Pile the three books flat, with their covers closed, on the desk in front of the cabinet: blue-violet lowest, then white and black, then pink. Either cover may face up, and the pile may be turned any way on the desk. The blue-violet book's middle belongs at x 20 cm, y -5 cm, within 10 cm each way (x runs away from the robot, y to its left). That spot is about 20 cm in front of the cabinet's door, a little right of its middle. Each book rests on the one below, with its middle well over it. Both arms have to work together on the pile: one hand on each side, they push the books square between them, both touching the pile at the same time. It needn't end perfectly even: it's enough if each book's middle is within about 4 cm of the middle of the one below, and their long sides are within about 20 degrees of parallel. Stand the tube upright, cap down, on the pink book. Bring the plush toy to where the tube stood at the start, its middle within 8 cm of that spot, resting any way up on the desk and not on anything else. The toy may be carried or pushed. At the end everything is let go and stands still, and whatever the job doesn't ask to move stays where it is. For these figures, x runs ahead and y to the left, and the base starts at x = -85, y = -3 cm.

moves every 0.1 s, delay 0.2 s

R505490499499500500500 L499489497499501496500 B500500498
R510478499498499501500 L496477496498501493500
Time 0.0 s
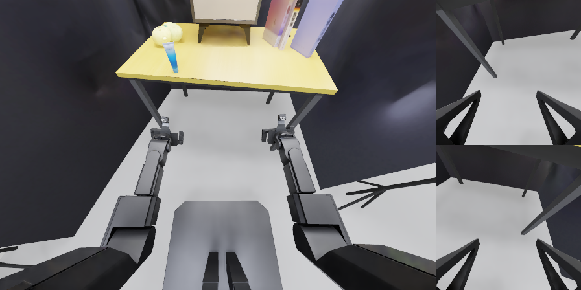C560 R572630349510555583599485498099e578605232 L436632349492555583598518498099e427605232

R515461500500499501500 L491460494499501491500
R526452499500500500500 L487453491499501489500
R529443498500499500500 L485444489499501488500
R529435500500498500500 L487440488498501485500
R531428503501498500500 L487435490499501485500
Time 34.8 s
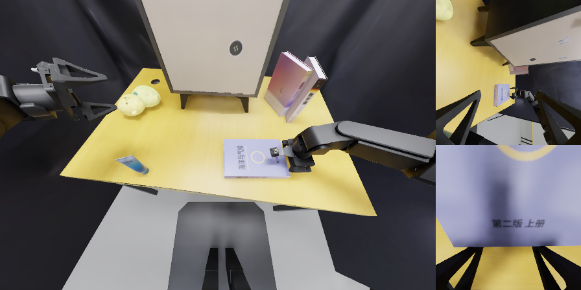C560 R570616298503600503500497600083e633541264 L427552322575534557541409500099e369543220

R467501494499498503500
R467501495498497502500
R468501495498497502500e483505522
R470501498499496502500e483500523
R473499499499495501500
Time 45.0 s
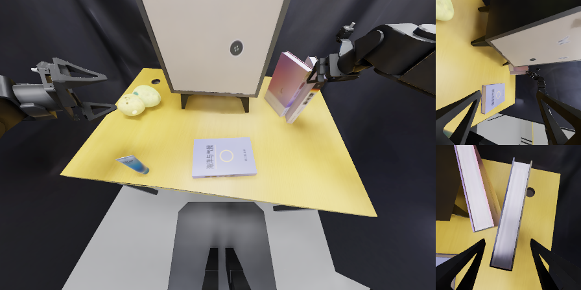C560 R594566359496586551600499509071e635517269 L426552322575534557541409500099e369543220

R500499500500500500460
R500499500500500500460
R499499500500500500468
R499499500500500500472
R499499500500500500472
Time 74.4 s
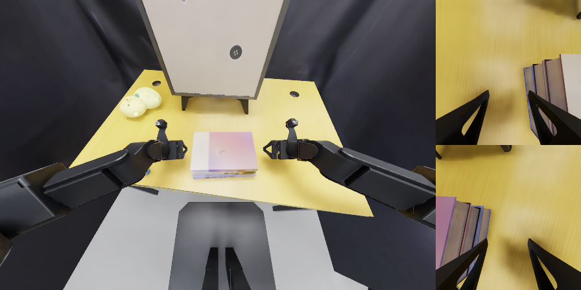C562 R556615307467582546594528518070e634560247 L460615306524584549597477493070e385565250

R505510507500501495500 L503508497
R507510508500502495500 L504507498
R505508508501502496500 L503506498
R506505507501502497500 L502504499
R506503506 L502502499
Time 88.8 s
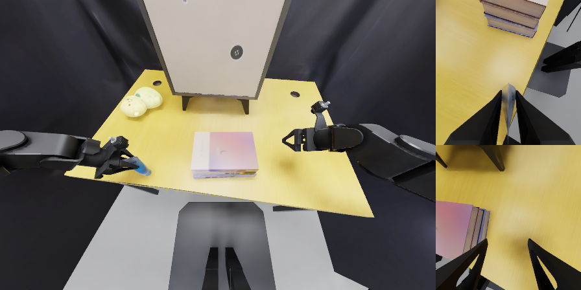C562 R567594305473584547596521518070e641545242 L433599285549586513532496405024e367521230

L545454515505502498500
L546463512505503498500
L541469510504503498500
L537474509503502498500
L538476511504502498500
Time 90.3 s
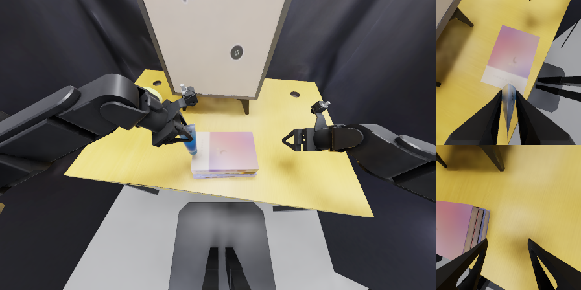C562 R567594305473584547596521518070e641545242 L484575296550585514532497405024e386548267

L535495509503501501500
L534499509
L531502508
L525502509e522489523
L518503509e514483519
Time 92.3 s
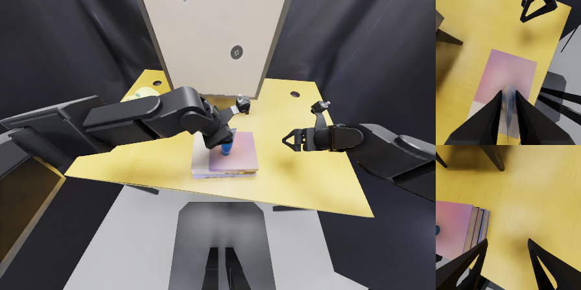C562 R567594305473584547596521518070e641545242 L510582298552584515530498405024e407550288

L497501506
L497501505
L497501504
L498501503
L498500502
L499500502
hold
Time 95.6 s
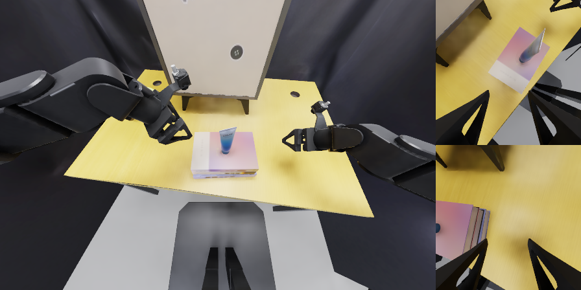C562 R567594305473584547596521518070e641545242 L474569299541588525559495419069e380532266

L473504505496488501500
L469505508497487502505
L467506511496485501505
L469506510495486501500
L467506511496486502500
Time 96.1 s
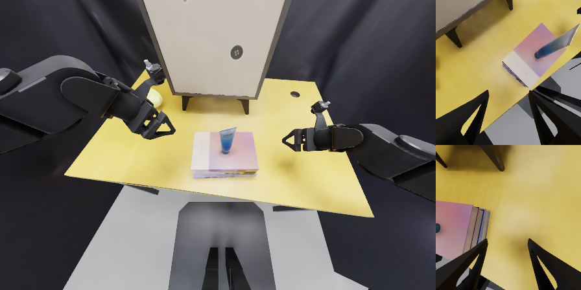C562 R567594305473584547596521518070e641545242 L461569303535589529575492434073e375528256

L467507512496485502500
L469508510496486502500
L469508511496486502500
L467509512495485501500
L469508511496486501500
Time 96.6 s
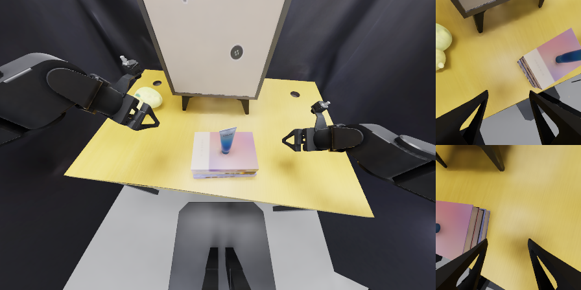C562 R567594305473584547596521518070e641545242 L446571309525592532589492455073e371525249

L467508513496485502500
L466509514496485502500
L469508513496487501500
L467509513496485501500
L465511514496484502500
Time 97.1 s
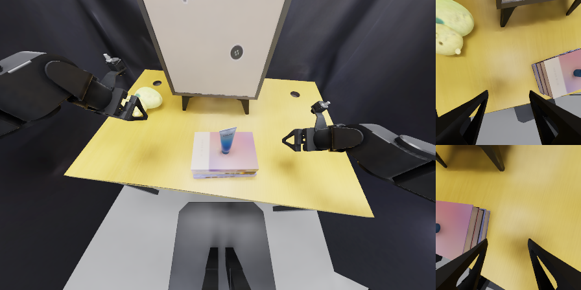C562 R567594305473584547596521518070e641545242 L434573315516593533596492474073e371524247

L469511512496487502500
L469512513495486501500
L467513515495484502500
L470512515496486502500
L473513517497488501500
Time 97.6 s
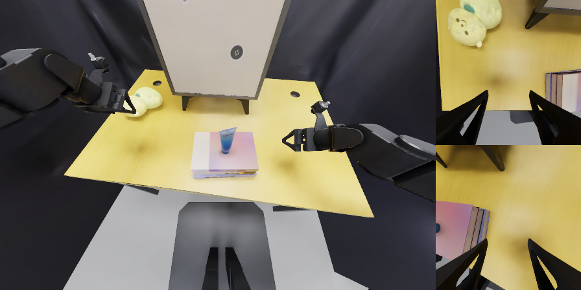C562 R567594305473584547596521518070e641545242 L418576322506595531600493500073e371524247

L472513520497486501500
L472512518496486502500e505498513
L475513519497488502506e506498515
L477508521498489501506
L480508519498490501500
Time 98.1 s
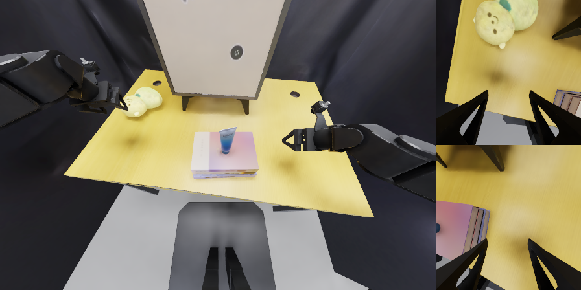C562 R567594305473584547596521518070e641545242 L406582330497596526598497521075e372525251

L484507516498492501500
L489504511499494500500
L491502510499495500500
L492501509500497501500
L494502510500497501500
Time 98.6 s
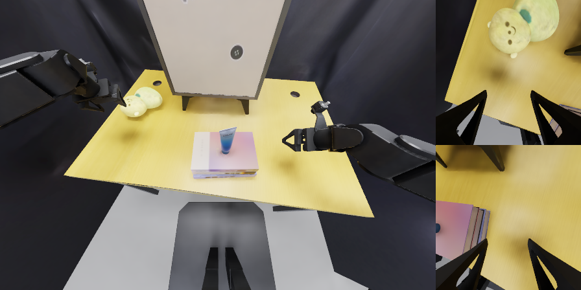C562 R567594305473584547596521518070e641545242 L399585336494597523594498533078e375527257

L494502509
L494501509500498501500
L492500508500497501500e503493507
L493501508500497501500e503493508
L495500506
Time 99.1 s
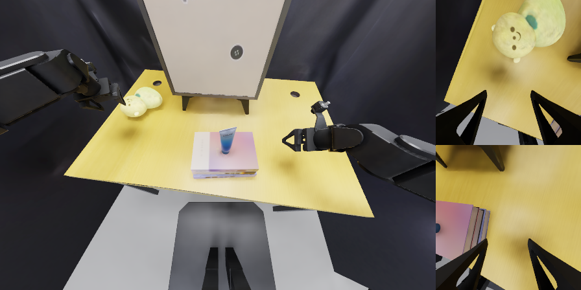C562 R567594305473584547596521518070e641545242 L397587339492597523593499536078e375527259

L498500504
L499500502
L499499502
L499499502
L499499502
L500499502
hold
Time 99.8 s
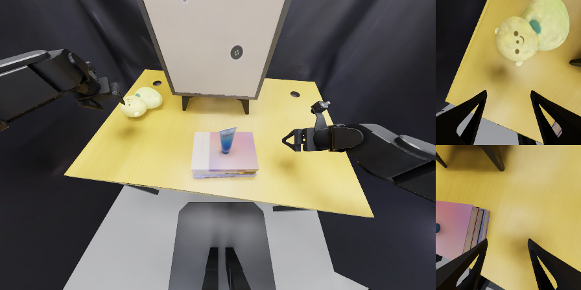C562 R567594305473584547596521518070e641545242 L396587340491597522592500538078e376526260

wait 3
B505500499
B510500499
B515500500
B519500500
B520500500
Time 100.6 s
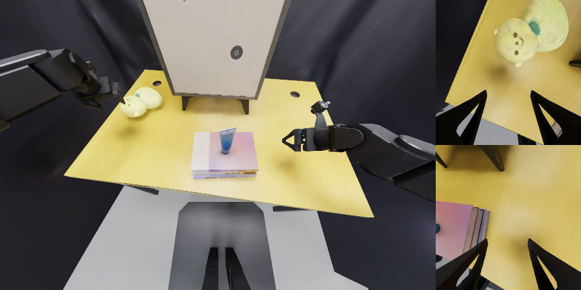C562 R567594306473584547596521518070e641545244 L396587341491597522592500538078e376526261

B521500500
B521500500
B521500500
B521500500
B521500500
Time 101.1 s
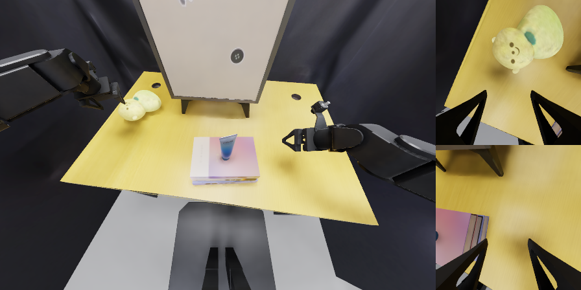C560 R565592310473584548596521517070e640543247 L395585347491597522593500537078e375523266

B520500500
B520500500
B520500500
B520500500
B521500500
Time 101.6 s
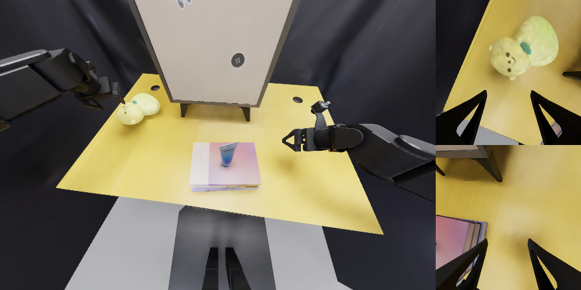C559 R565593311473584548596521518070e640544248 L395586347491597522593500538078e375524266

B521500500
B521500500
B521500500
B521500500
B520500500
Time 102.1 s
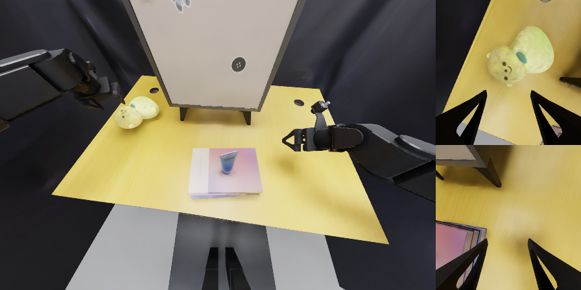C560 R567595310473584548596521517070e641546246 L397588348492597522593500537078e376526267

B520500500
B520500500
B520500500
B521500500
B521500500
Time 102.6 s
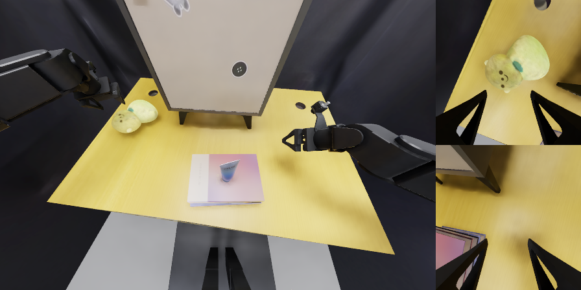C559 R570594307473584548596521517070e644545244 L399587343491597522593500537078e379526263

B521499500
B521499499
B521499500
B521499500
B520499500
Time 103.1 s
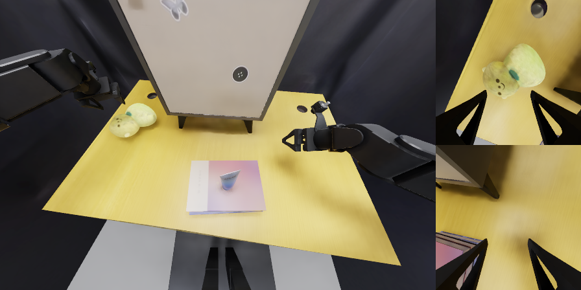C561 R565594309473584547596521518070e640545246 L394587344491597522592500538078e375525263

B520499500
B520499500
B515499500
B511499500
B506499500
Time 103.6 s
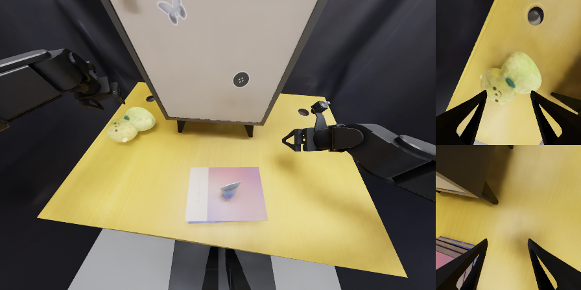C560 R565594310473584548596521517070e639545245 L395587347491597522593500537078e374526267

hold
hold
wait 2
L494503508499496499500
L488507517499492499500
L483510526499489500500
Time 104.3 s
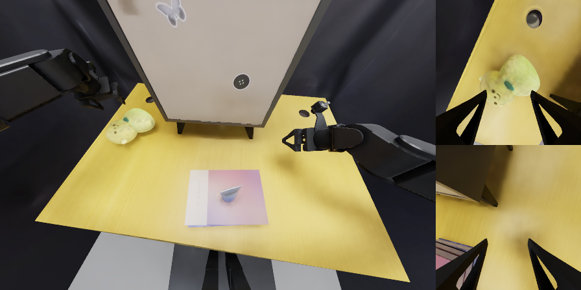C560 R567596307473584547596521518070e642547244 L395589343491597522592499539078e378528264

L481511529498488500500
L482508524499489500500
L480512522499489500500
L479518522499489500500
L483516519499490499500
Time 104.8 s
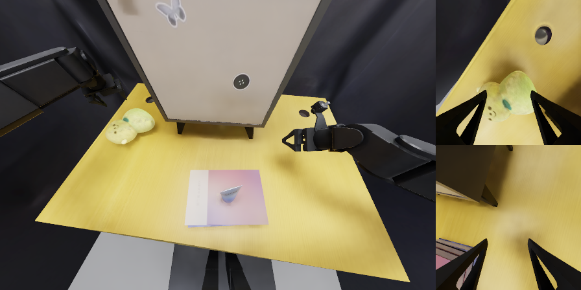C560 R567596307473584547596521518070e642547244 L389595355489598518584500554078e385531274

L488520514499492499500
L487525511499493500500
L490523505498494499500
L496524498498497499500
L496526494
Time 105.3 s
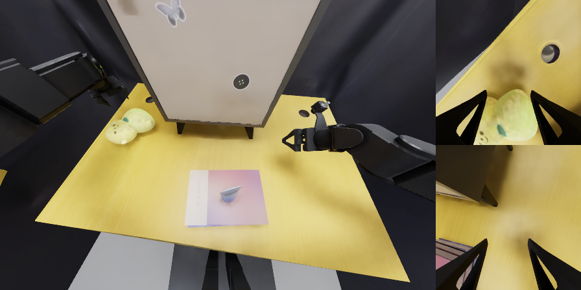C560 R567596307473584547596521518070e642547244 L383603364487598516577499563078e392535282

L497529492
L500526493
L501518495
L500516495
L499515495
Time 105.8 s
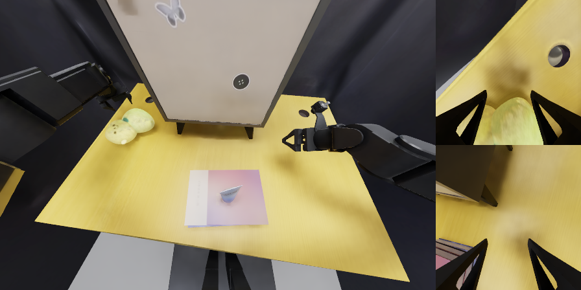C560 R567596307473584547596521518070e642547244 L382611364487598516577500564078e395538284

L500517493
L501517493
L501517494
L501516494
L501513494
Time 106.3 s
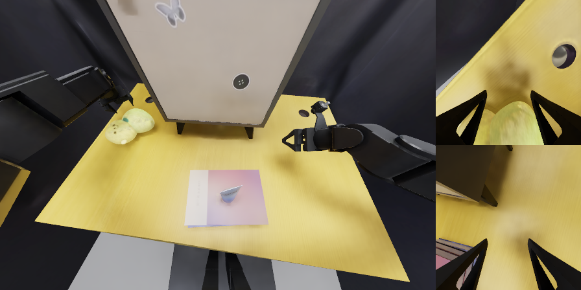C560 R567596307473584547596521518070e642547244 L382614364487598516577500564078e396540285

L501510494
L501508494
L501508495
L501508495
L501508495
L501507495
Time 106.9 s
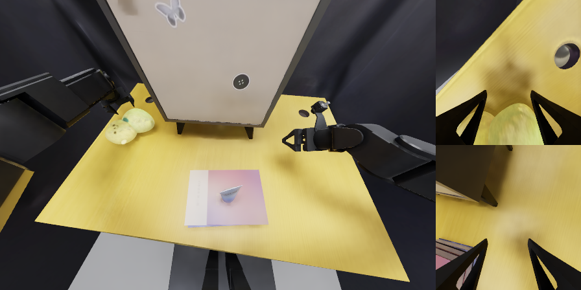C560 R567596307473584547596521518070e642547244 L382616363487598516577500564078e397541285

L501503497
hold
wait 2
L503499496
L506500492
L513500487
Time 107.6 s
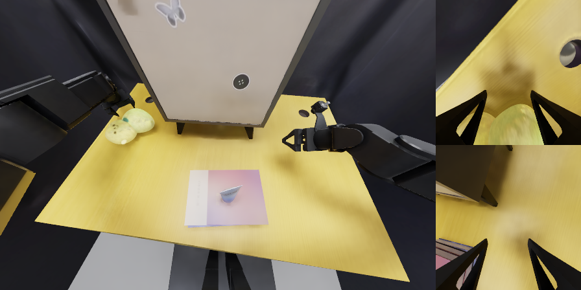C560 R567596307473584547596521518070e642547244 L384618362488598515577500564078e395542283

L510498482
L511497479
L514497479500503500500
L515498475500505499500
L514498473500506499500
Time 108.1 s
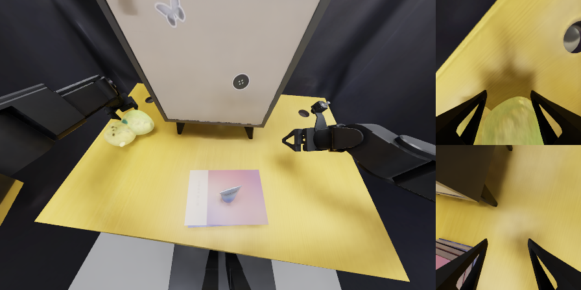C560 R567596307473584547596521518070e642547244 L389618354487598514577500564078e390543277

L511497467499506499500
L513497465499506499500
L509497477500505500500
L511497477499506499500
L512496471499505499500
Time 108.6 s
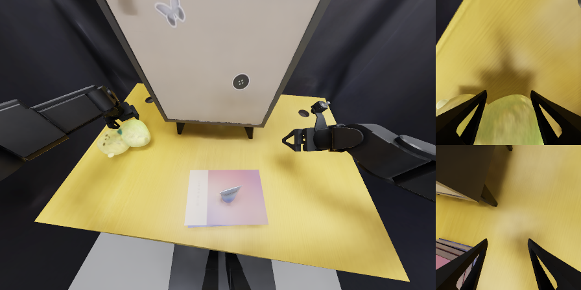C560 R567596307473584547596521518070e642547244 L395618340490599514582500558078e383543267

L510498470499505500500
L509499469499505500500
L513497468499506499500
L512497469498506499500
L510497469499505499500
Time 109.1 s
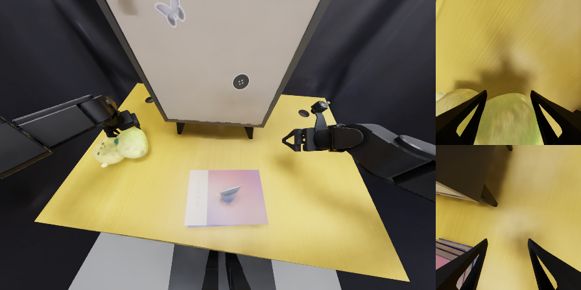C560 R567596307473584547596521518070e642547244 L401618327493599513586499551078e378542259

L512497467499506499500
L511498468498506500500
L511498469498505500500
L513498467499506499500
L511498467498506499500
